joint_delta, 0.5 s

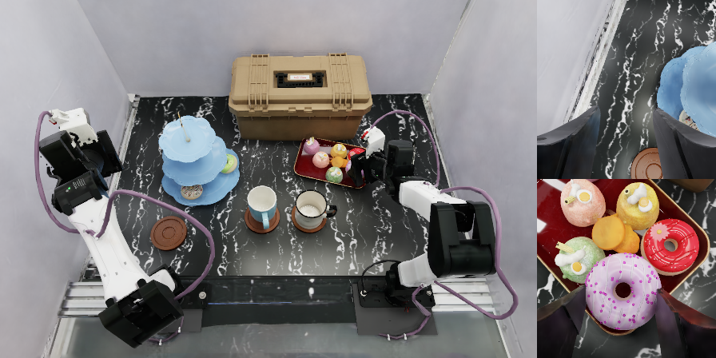R joints 2 84 37 10 -23 -17, 368 -242 77, 73 41 -55, 50 -87 2, 61. L joints 34 60 67 -38 14 8, 277 443 286, 84 27 -48, 31 -95 1, 49. Camera -184 20 947, 51 2 -86, -1 -100 -3

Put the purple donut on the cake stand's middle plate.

R499496505496497499493 L500500500500500500501
